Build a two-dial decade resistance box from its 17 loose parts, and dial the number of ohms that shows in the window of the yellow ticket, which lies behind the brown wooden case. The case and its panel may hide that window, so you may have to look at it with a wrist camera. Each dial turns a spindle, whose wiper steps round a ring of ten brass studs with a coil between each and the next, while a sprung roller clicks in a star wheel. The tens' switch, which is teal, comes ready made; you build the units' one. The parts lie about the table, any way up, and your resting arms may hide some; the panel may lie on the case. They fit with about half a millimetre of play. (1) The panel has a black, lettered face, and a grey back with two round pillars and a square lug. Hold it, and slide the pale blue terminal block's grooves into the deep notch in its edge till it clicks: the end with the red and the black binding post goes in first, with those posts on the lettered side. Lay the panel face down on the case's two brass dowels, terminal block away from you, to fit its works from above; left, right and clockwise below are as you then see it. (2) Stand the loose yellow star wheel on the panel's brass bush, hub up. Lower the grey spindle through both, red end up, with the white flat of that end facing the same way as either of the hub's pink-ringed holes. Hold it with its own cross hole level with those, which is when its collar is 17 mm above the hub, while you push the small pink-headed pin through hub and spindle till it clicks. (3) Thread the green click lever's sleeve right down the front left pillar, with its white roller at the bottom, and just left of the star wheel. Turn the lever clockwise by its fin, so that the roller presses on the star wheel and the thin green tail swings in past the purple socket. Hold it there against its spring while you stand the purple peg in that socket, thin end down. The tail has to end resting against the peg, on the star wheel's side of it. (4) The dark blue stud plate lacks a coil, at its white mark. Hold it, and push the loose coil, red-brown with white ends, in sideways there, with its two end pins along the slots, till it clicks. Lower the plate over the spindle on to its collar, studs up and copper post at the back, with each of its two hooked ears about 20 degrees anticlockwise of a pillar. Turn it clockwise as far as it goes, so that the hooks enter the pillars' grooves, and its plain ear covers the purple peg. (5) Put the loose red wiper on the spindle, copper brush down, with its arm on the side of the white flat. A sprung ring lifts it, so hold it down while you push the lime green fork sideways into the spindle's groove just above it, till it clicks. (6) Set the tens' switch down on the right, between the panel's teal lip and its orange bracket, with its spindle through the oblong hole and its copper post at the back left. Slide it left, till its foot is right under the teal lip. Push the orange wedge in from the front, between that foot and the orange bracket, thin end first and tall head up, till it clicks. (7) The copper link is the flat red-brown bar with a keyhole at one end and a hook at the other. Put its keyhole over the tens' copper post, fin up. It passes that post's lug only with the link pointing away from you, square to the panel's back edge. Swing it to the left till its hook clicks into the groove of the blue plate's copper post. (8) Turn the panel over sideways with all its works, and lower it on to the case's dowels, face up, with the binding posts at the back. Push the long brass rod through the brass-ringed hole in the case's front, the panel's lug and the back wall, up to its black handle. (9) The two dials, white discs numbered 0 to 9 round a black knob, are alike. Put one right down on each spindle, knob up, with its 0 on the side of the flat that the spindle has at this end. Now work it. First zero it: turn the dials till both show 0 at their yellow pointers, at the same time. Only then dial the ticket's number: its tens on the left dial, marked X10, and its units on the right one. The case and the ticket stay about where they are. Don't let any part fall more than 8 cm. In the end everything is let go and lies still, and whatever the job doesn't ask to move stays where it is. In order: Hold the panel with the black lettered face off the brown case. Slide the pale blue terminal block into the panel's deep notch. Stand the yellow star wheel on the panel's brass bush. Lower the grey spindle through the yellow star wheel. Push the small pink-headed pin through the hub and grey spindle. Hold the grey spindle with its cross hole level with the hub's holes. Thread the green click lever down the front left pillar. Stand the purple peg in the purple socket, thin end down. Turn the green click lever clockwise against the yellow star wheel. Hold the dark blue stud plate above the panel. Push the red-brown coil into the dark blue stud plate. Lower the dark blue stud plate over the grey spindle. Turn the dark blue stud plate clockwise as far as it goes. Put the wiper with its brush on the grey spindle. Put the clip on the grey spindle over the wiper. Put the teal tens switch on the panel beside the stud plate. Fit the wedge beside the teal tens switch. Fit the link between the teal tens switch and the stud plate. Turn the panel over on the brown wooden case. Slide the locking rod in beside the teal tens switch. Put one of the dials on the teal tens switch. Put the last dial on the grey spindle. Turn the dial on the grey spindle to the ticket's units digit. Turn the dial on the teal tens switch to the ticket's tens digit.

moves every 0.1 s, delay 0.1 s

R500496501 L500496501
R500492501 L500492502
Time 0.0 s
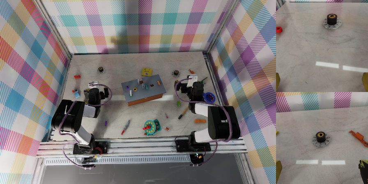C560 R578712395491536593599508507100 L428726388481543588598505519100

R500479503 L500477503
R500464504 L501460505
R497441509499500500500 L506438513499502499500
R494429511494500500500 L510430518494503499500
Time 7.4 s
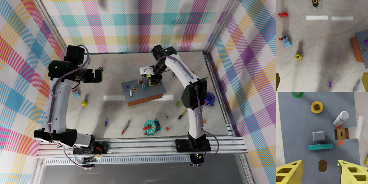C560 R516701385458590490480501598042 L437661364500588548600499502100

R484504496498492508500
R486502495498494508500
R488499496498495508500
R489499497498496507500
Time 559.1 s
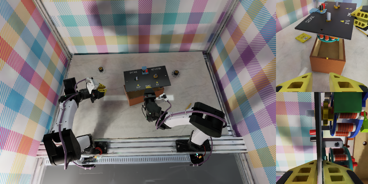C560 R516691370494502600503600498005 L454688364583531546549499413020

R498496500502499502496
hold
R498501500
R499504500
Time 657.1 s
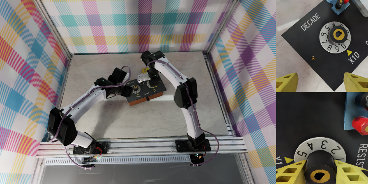C560 R523713389501600504473497596032 L482700369529586542591489461055

R500504499
R500505499
R500505499499503499490
R500505499
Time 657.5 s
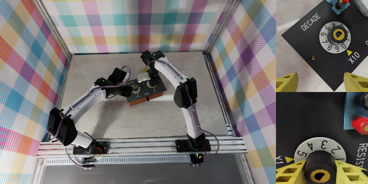C560 R523713389501600503473497596032 L482700369529586542591489461055

R500505499
R500506499
R500505499
R501505499
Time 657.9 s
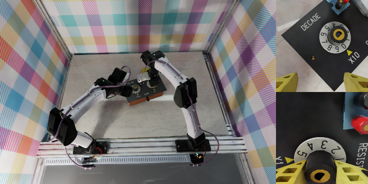C560 R523713389501600503474497597032 L482700369529586542591489461055

R501504499
R501503499
R501503499
R501503500
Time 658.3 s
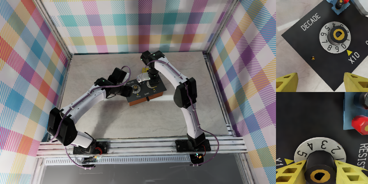C560 R523714389502600503476498597032 L482700369529586542591489461055

R501503500
R501503500
R501502500
hold
hold
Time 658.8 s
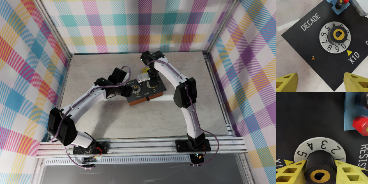C560 R523714389502600503476498597032 L482700369529586542591489461055

hold
R500500500
hold
R500499500500500499526
R500499500500500499526
R501499500500500500523
hold
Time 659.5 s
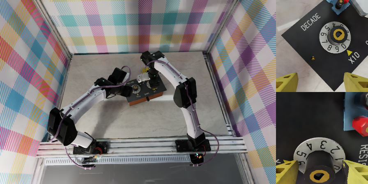C560 R523714389502600503476498597056 L482700369529586542591489461055

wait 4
R500495500501500500500
R500491500502500501500
R500485500504500502500
R500479501506500503500
R500473501509500505500 L503499502498498500500
R500467502512500507500 L506498504496495499500
R503461503517504510500 L511497507492490498500
R504455507521508514500 L514496509489486497500
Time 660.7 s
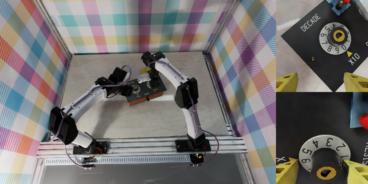C560 R524713388501600504476497597056 L483700370528587541592488462055

R508456507522514516500 L515497509486482497500
R510458506521519517500 L515499507483479498500
R513463503519522518500 L515502503481478499500
R512466504518524519500 L514505501480476499500
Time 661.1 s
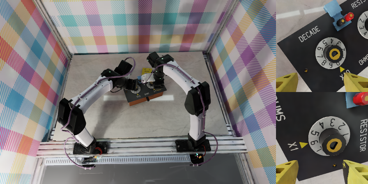C560 R530706384494598517491483598056 L489698377525590535596481482055

R511469504518524520500 L512508498480475500500
R510470503518524521500 L511510496480475501500
R508472502517522521500 L510511494481476502500
R506472503517521521500 L509513492481477503500
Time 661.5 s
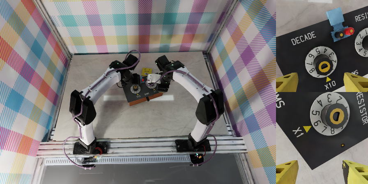C560 R536705380489596526513476596056 L493699381520594528597478503055

R504473505517519520500 L506515490482479505500
R503475504516517519500 L504517489482482506500
R501476505515514518500 L500520487483487508500
R500476506515512517500 L497521485484491509500
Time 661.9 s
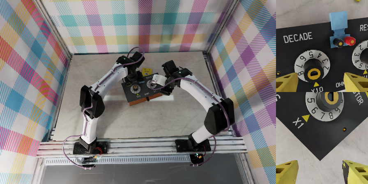C560 R541704377485593534533472590056 L497702384515597520595481524055

R497476509513509514500 L496517484487494508500
R496476510513507513500 L496515484488496508500
R496476511512506512500 L497513485490498507500
R497478509512505511500 L497513486490499506500
